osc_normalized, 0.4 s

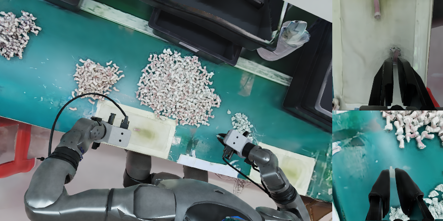R 167 -109 38, 15 52 -84, 96 -26 1, 8. L 90 243 14, 1 -41 -91, -100 0 -1, 7. Camera 162 241 735, 6 -20 -98, 27 -94 20

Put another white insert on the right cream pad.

[-0.054, -0.291, 0.032, -0.001, 0.115, -0.111, 0.95, 0.000, 0.000, 0.000, 0.000, 0.000, 0.000, 0.48]
